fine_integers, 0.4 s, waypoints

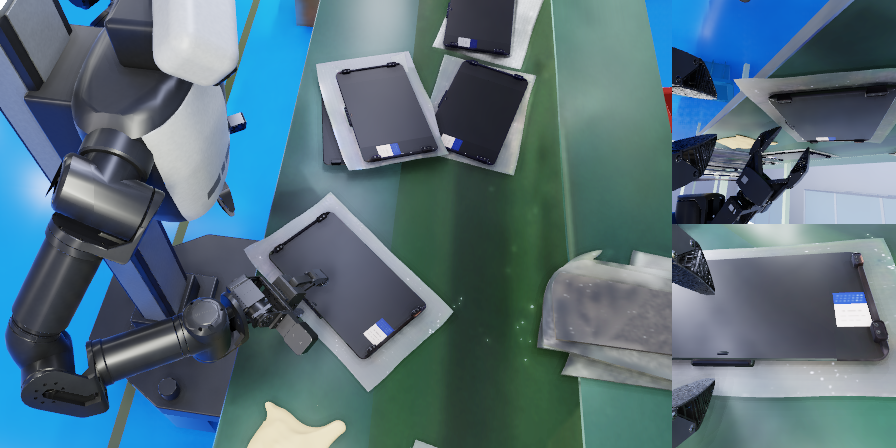R 277 -114 38, 38 46 -81, -53 -61 -59, 80. L 54 55 84, 59 -73 -35, 22 -27 94, 33. Camera 404 -660 1242, -7 52 -85, 99 14 0
27707,-11446,3801,-23702,8824,-2741,8009,5447,5519,8360,18378,6488,4463,3340

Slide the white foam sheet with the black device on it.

25761,-12651,4825,-23640,8879,-2779,7938,5456,5540,8310,18380,6475,4471,3373
